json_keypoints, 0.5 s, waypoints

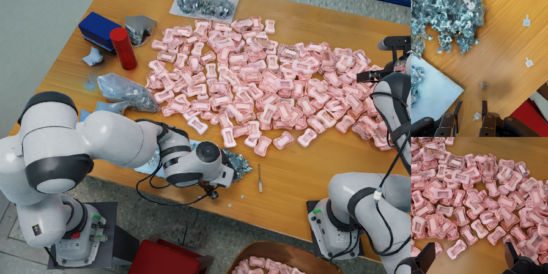R 348 -530 407, 47 1 -88, 1 -100 0, 90. L 110 -1 47, -3 0 -100, -90 -44 2, 28. Camera -227 12 1225, 43 -1 -90, -3 -100 0
{"right": {"points": [291.7, -531.0, 513.3, 347.5, -475.4, 407.5, 348.8, -585.0, 407.4]}, "left": {"points": [113.5, -0.7, 166.8, 88.7, -11.2, 47.4, 131.8, 10.0, 46.2]}}

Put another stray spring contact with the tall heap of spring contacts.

{"left": {"points": [105.4, -28.2, 146.1, 83.6, -38.4, 26.1, 126.8, -17.9, 26.0]}}
